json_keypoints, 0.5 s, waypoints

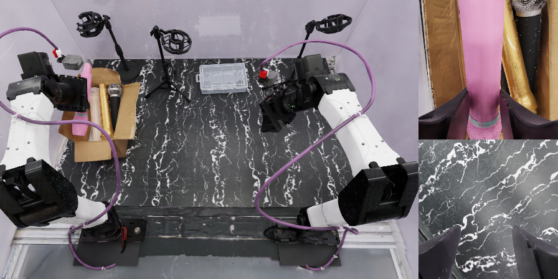R 292 -182 193, 26 58 -77, 78 -59 -18, 59. L 347 408 207, 64 4 -77, -5 -99 -9, 33. Camera -131 -17 834, 49 2 -87, 1 -100 -2
{"right": {"points": [261.1, -251.4, 286.2, 261.1, -158.3, 200.7, 323.1, -205.4, 186.2]}, "left": {"points": [270.7, 403.6, 299.9, 345.7, 381.5, 205.0, 348.6, 434.5, 209.9]}}

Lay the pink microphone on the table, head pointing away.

{"right": {"points": [259.0, -248.6, 289.7, 253.4, -153.7, 206.4, 317.3, -198.2, 189.5]}, "left": {"points": [268.3, 400.3, 314.4, 345.1, 396.6, 221.8, 346.0, 416.4, 223.9]}}
